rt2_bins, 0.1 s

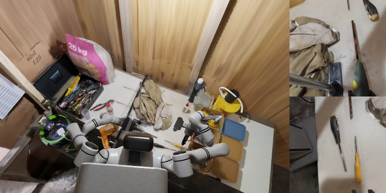R 209 -317 134, -16 5 -99, 91 -37 -17, 27. L 330 51 24, 15 -56 -81, -86 32 -38, 33. Camera -180 -49 1373, 51 3 -86, 8 -100 2

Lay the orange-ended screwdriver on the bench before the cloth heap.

0 128 128 128 128 128 128 146 129 127 130 128 128 128 255
